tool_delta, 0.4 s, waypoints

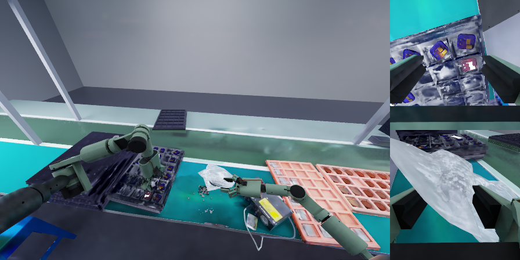R 166 670 440, -82 43 38, 43 0 90, 56. L -199 624 415, 1 100 0, -45 0 -89, 73. Base. Camera 780, 0 57 82, 100 -1 0

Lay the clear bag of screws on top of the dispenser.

R464537416510500495459 L499502501500500500502 B500500500
